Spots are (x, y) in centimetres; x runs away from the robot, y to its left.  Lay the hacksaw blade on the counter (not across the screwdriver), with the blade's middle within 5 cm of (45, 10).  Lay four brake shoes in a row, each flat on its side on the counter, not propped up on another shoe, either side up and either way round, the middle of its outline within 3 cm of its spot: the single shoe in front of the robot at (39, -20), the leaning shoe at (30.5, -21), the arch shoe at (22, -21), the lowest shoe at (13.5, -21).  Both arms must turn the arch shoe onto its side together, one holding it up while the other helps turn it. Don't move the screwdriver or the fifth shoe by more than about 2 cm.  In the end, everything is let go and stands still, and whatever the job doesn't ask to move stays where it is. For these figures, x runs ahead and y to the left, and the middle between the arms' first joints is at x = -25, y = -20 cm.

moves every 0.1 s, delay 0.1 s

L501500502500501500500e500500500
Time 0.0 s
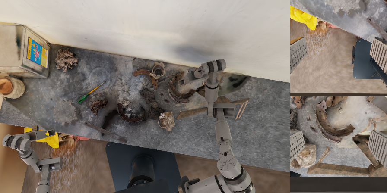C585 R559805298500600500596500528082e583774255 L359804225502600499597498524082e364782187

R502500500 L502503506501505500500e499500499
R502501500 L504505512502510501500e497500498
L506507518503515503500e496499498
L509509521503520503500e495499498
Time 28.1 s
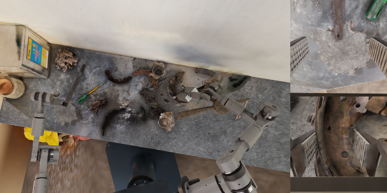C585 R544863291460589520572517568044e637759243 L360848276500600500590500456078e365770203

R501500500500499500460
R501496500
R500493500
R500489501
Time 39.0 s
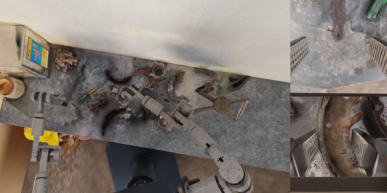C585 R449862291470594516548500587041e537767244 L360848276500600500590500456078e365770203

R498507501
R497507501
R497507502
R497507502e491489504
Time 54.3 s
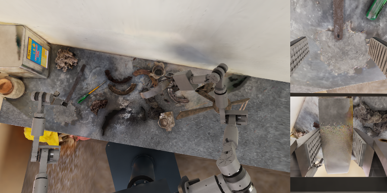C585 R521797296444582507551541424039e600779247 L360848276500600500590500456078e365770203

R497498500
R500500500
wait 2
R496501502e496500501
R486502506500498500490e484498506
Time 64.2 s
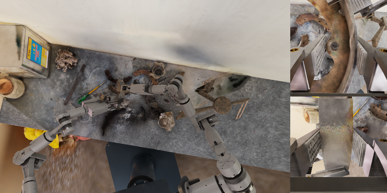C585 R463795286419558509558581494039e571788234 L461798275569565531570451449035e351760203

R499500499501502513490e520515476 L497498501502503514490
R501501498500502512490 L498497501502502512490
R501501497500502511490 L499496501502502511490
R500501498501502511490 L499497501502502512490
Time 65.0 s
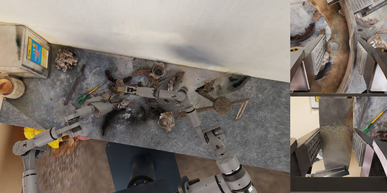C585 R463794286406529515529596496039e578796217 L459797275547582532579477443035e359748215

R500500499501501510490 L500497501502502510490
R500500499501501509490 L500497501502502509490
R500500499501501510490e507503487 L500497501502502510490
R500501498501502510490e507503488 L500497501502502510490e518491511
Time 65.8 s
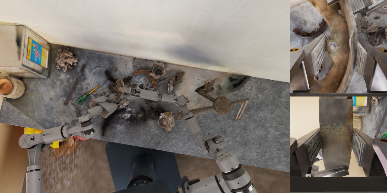C585 R463793286402505520505600500039e580798207 L458796275527590534580499440035e370740223

R500500500500501506490e504500498 L500498501501502506490
R500502497
hold
hold
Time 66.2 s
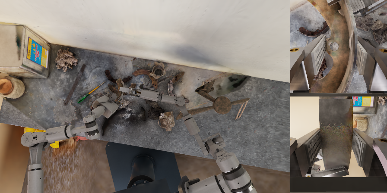C585 R463793286402500521500600500039e580798206 L458796276523591534579503439035e372738224

hold
R499499500499500500529
R500500500500500500529
R500500500500500500528
R499500500500500500512
R499500500
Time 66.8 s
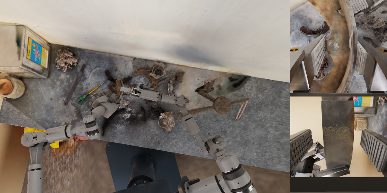C585 R463793287402500521500600500067e580798206 L457796276521592534578505438035e372738224

R500499500
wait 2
R503500499500500500506
R505500499500500500506
R509501498500500500510
R512500497500500500507e519499502
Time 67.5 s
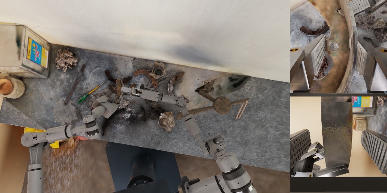C585 R465793286402500521500600500072e582798206 L457796276521592534579505438035e372738224

R513500497500500500508e522499503
R513500497501500500505
R508500499
R507497498
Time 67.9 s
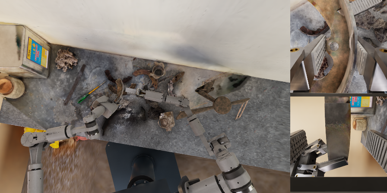C585 R470793285402500521500600500078e589798205 L457796276521592534579505438035e372738224

R510492498e515498503
R508494499e514498504
R508495498
R509492497
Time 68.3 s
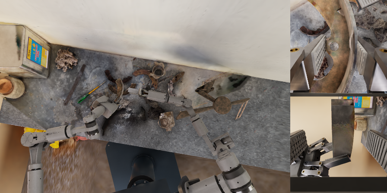C585 R473790284402499521500600500078e592798205 L457796276521592534579505438035e372738224

R508494498
R508493499
R509491498
R507493498
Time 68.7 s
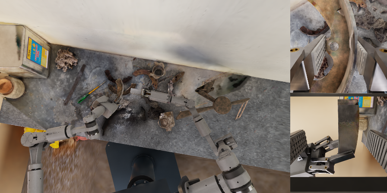C585 R476787284402499521499600500078e596797205 L457796276521592534579505438035e372738224

R506496499
R506495499
R504497499
hold
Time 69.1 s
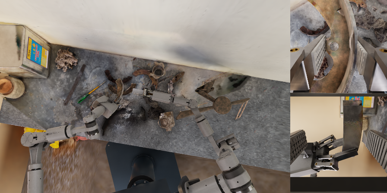C585 R478785283402499521500600500078e598797205 L457796276521592534579505438035e372738224

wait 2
L500501500e500501499
L501506499499502500490e500503499
L502512498498505501490e501505499
L503518498497507502490e503507498
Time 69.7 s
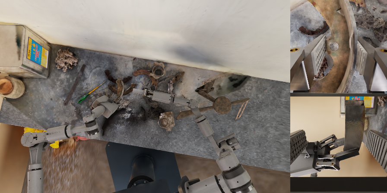C585 R479785283402500521500600500078e598797205 L457800275522592531575504434035e373739224

L504523497497509502490e504508498
L504528496496510501490e503510497
L504532495495512501490e504512496
L505534494495513501490e506513496
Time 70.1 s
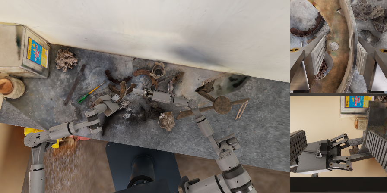C585 R479785283402500521500600500078e598797205 L459810274525594523565502424035e374743223

L505536494496513500490e506514495
L504538494496514499490e506515494
L504539494497514499490e507515494
L504539494498514498490e507514494
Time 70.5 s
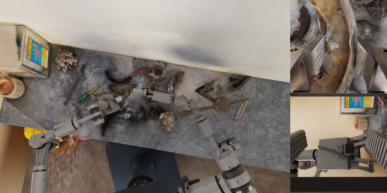C585 R479785283402500521500600500078e598797205 L461825272529595512547497412035e377748221

L503539494498514498490e507515493
L501538495498513498490e509515493
L501536495499512497490e508514493
L500535496501511497490e506514492
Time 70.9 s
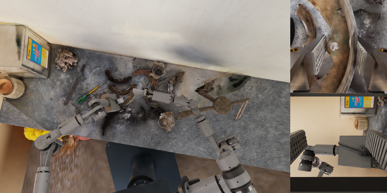C585 R479785283402500521500600500078e598797205 L462842270535593504525494403035e380755217

L499534496502511497490e506513492
L498531497502510497490e506512493
L497528497502508498490e506511494
L496525498502507499490e506509494
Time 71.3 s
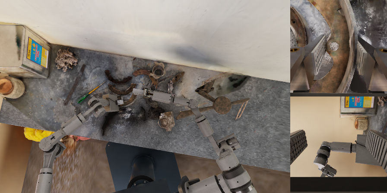C585 R479785283402500521500600500078e598797205 L461853270539592502512497401035e382759215

L496521498502506499490e505508495
L498516499502504499490e503507496
L498512499501503499490e502505497
L498507499e501503498
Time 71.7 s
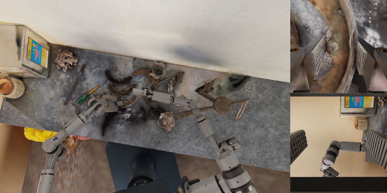C585 R479785283402500521500600500078e598797205 L460860269541591501505499400035e384762213

L499503499e500501499
hold
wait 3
L501503500
L501505500
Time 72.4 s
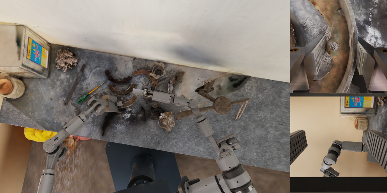C585 R479785283402500521500600500078e598797205 L460861269541591501505499400035e385762213

L501509500
L501512500
L502513499
L501512500
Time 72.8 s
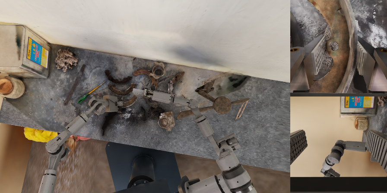C585 R479785283402500521500600500078e598797205 L460866269541591501505499400035e388764212

L501509499
L501507499
L500505500
L500503500e500497503
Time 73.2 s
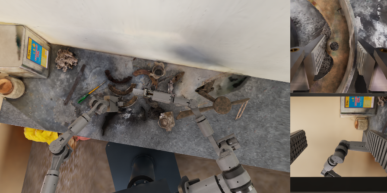C585 R479785283402500521500600500078e598797205 L460869269541591501504499400035e390765212

L501501500501500500520e498496503
L499500501501501500520
L498501500500500500519
L500501500500500500510
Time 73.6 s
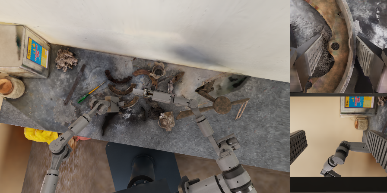C585 R479785283402500521500600500078e598797205 L462869269542591501504500400051e390764212

hold
hold
hold
L499497500
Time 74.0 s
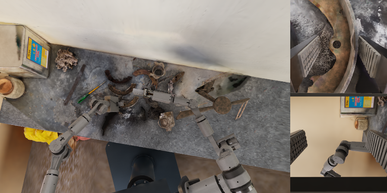C585 R479785283402500521500600500078e598797205 L461869269542591502504500400052e390764212

L500494500
L500490500
L500486500
L499490501
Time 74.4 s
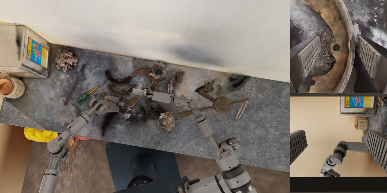C585 R479785283402500521500600500078e598797205 L463865269543590502504500400052e387763213

L499491501500500500515
L500488500500500500515
L500490501500500500512
L500490501500500500519e494491506
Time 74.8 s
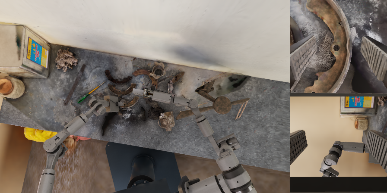C585 R479785283402500521500600500078e598797205 L462861269543590501504500400065e384760214

L500487500500500500516e492489506
L499490501500500501514
L500494501500500500506
L500494501
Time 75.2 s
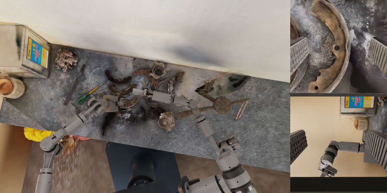C585 R479785283402500521500600500078e598797205 L462857269543590501504499400078e382758216

L500496500
hold
hold
hold
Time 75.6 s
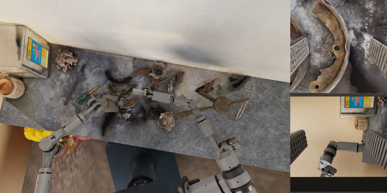C585 R479785283402500521500600500078e598797205 L462856269543590501504499400078e380758215

hold
L498498496e495502498
L491494484497501498500e483506492
L480486471494503497500e468512484
L467478466494502496500e456516475
L455469470497501496500e448517467
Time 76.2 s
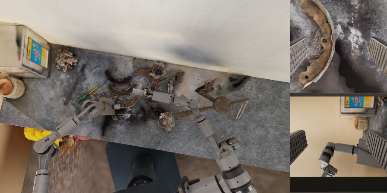C585 R479785283402500521500600500078e598797205 L455850259545589494500493400078e369761210

L441465477500500498500e446516461
L433463484503498501500e449512458
L431466489505496503500e455508460
L441473492506496503500e465505466
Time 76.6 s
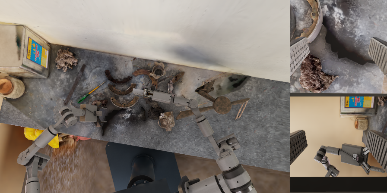C585 R479785283402500521500600500078e598797205 L428835251544590498501497400079e350766196

L462483495504498502500e479502478
L485494498e493501492
L497499500
hold
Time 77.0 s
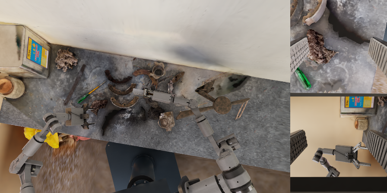C585 R479785283402500521500600500078e598797205 L417831250542591502504500400079e343767189

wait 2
R498503498499498498500e501499504
R492509490499495495500e502498509
R486519480499492492500e504496514
R483530471499488488500e505494520
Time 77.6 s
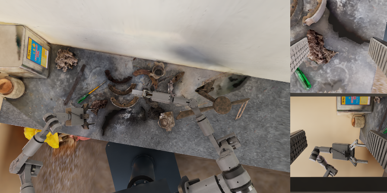C585 R476790279401506515506600498078e600796209 L417831250542591502504500400079e343767189

R485541466499486482500e505492527
R491552465499486478500e506490532
R501561469500486474500e506487536
R515569476500488470500e506484539
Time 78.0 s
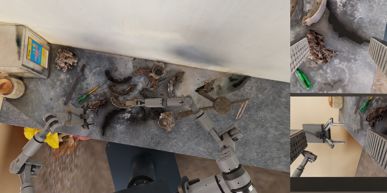C585 R472812264408538494538593500078e602792221 L417831250542591502504500400079e343767189

R530571489502491467500e506481540
R546571503504495465500e506478540
R559565520507499465500e506476539
R569556535510502465500e506475537
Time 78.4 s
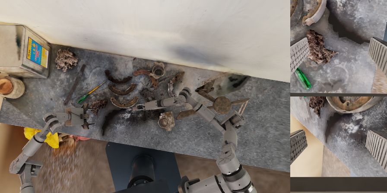C585 R491843263439579490578562507078e605783236 L417831250542591502504500400079e343767189

R575542547512505467500e505474535
R575527555513508470500e505474531
R571514557514509474500e504475527
R563503555514509479500e504477522
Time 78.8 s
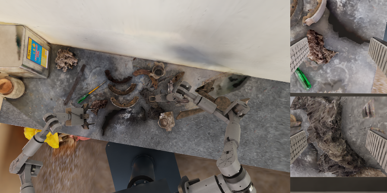C585 R522856284480597510598519504078e607773249 L417831250542591502504500400079e343767189

R553496548513508483500e504481517
R539493536510506488500e503486513
R521494521506503494500e502491507
R508497508502501498500e501497503
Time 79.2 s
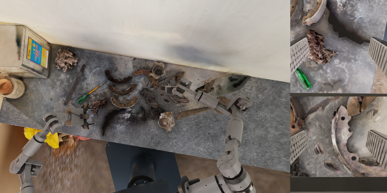C585 R540855300500597525600501497078e608767255 L417831250542591502504500400079e343767189

R502500501
hold
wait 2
R500503500
R499505500
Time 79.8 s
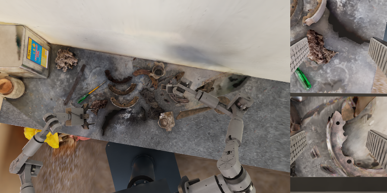C585 R540855300501597525600500496078e608767255 L417831250542591502504500400079e343767189

R500510500500500500494
R500513501500501500494
R500514501500501500490
R500514500500500500495
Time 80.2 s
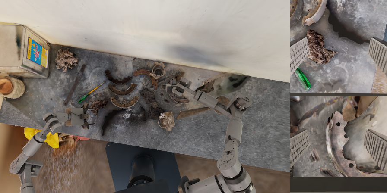C585 R540860301501597526600501495069e607769254 L417831250542591502504500400079e343767189

R500514500500500500495
R500514500
R500513499
R501513499
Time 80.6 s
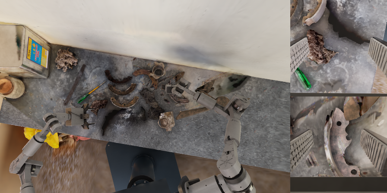C585 R540865301501597526600501495065e606771252 L417831250542591502504500400079e343767189

R500512500
R500511499
R500508499
R500506500
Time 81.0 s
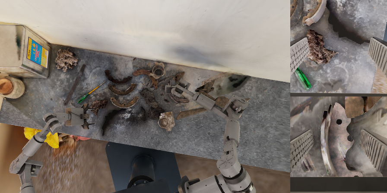C585 R540869301501597526600501495065e605772251 L417831250542591502504500400079e343767189

R500503500500500500460
R500501500500500500460
R500500500500500500460
R500500500500500500460
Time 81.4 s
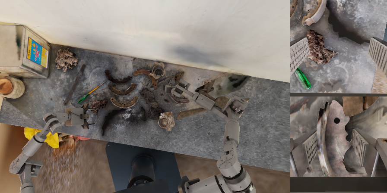C585 R540870301501597526600501495042e604773251 L417831250542591502504500400079e343767189

R500500500500500500460
R500500500500500500460
R500497500
R500494500
R500490500
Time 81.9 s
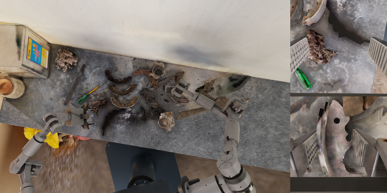C585 R541870300501597526600500495042e605772251 L417831250542591502504500400079e343767189

R500487500
R500489501
R500489501
R500487501
